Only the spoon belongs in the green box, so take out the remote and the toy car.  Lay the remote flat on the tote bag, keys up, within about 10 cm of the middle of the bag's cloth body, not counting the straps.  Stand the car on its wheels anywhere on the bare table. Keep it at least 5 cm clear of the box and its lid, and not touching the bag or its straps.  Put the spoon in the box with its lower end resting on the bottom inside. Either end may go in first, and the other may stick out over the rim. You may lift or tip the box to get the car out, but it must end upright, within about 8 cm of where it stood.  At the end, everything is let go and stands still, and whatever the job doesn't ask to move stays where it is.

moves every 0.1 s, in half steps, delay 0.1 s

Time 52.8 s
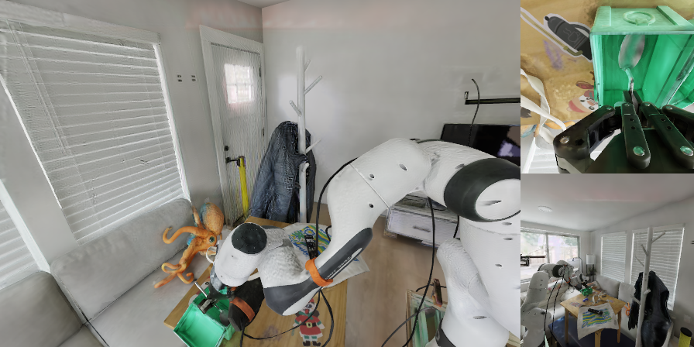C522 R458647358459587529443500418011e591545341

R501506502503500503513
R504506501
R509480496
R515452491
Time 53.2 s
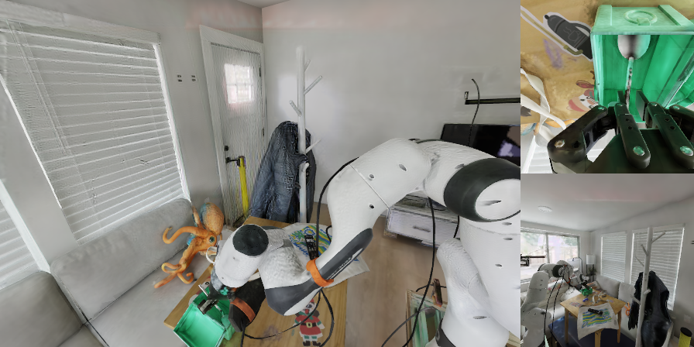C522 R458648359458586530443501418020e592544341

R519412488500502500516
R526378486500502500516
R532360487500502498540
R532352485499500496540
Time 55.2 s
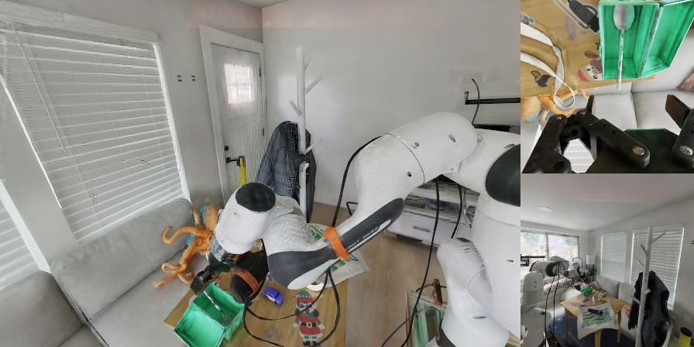C522 R462622356458586530443501418088e604539340

hold
hold
hold
hold
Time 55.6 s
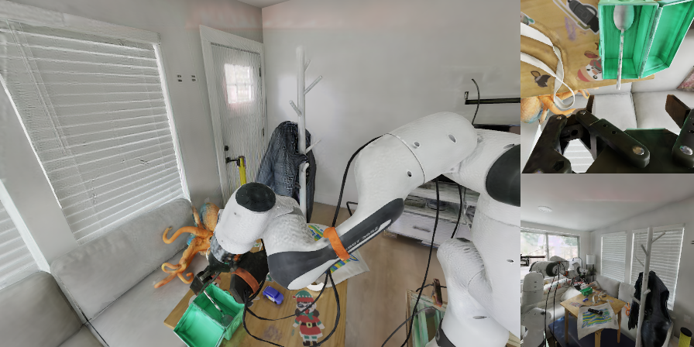C522 R462622356458586530443501418088e604539340

hold
hold
hold
hold
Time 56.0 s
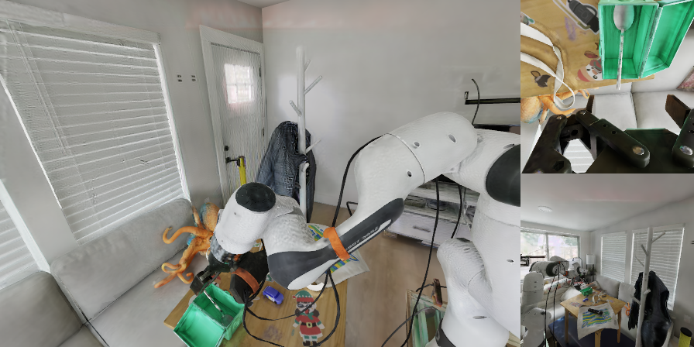C522 R462622356458586530443501418088e604539340

hold
hold
hold
hold
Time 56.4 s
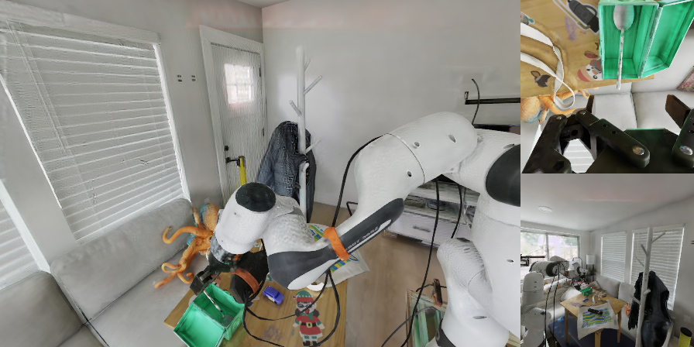C522 R462622356458586530443501418088e604539340

done
